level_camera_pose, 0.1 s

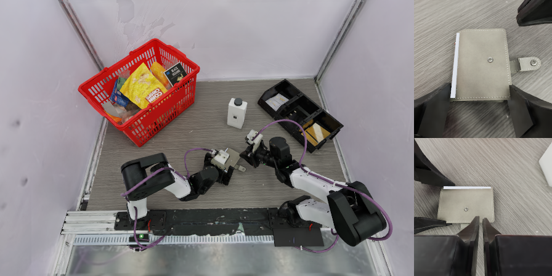R 123 871 423, -75 40 53, 58 1 81, 5. L 42 930 396, 54 37 76, 82 -3 -57, 75. Camera 952, -3 86 50, 100 3 0
R531718356425540553558501581005 L510733349554537576582497443075

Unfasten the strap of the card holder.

R532721355426542552557500582000 L511733351552537577583501444064
